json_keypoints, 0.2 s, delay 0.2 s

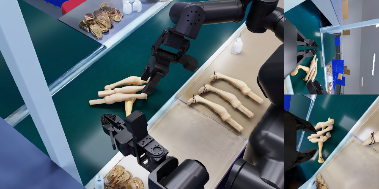R 530 -32 114, 33 30 -90, -65 76 2, 62. L 476 222 220, 96 -15 -22, -16 -99 -3, 5. Camera 26 593 1025, 41 -49 -77, -78 -63 -1
{"right": {"points": [490.3, -68.8, 221.1, 555.9, -63.6, 112.8, 503.2, -1.3, 114.6]}, "left": {"points": [360.6, 240.1, 246.1, 474.1, 209.3, 219.5, 478.2, 233.9, 220.1]}}

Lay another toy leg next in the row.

{"right": {"points": [499.0, -58.7, 221.0, 568.3, -55.1, 114.9, 514.1, 6.0, 113.0]}, "left": {"points": [360.6, 240.1, 246.1, 474.2, 209.4, 219.5, 478.2, 233.8, 220.2]}}
